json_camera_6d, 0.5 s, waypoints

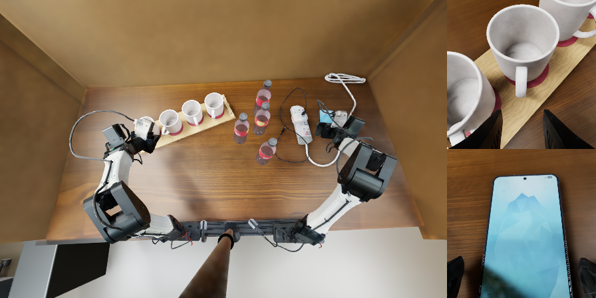R 518 -113 944, 10 -43 90, 99 11 -6, 93. L -304 -60 840, 32 -40 86, 92 35 -18, 32. Camera 879, -4 -34 -94
{"right": {"position": [0.518, -0.113, 0.944], "rotation": [0.072, -0.898, -0.434, 0.992, 0.108, -0.060], "gripper": 0.093}, "left": {"position": [-0.304, -0.060, 0.840], "rotation": [0.231, -0.848, -0.478, 0.918, 0.352, -0.180], "gripper": 0.032}}

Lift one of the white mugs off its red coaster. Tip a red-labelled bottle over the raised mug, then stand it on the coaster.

{"right": {"position": [0.470, -0.113, 0.821], "rotation": [0.080, -0.846, -0.527, 0.986, 0.145, -0.084], "gripper": 0.094}, "left": {"position": [-0.304, -0.059, 0.840], "rotation": [0.231, -0.848, -0.478, 0.918, 0.352, -0.180], "gripper": 0.032}}
